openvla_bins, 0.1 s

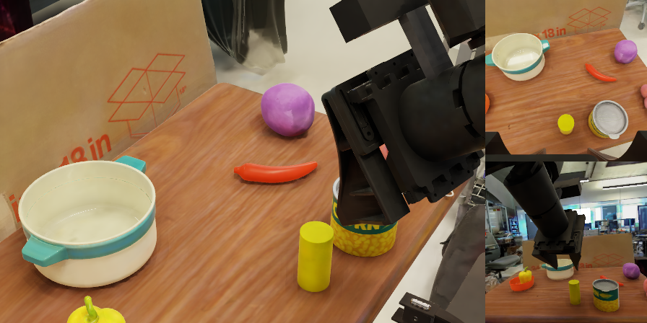R 101 31 599, -52 22 83, 73 -39 56, 50. Camera 494, 0 -82 -58

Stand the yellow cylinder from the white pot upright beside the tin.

done
